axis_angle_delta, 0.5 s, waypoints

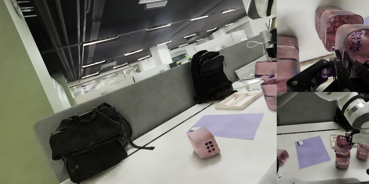R 361 -294 232, 21 23 -95, 6 97 25, 4. Camera -83 600 399, 95 -30 -7, -31 -88 -36

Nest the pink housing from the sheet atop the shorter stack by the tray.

position: -1.2 -1.4 -2.6; rotation: -0.60 0.35 -0.73 1.1; gripper: 0.0
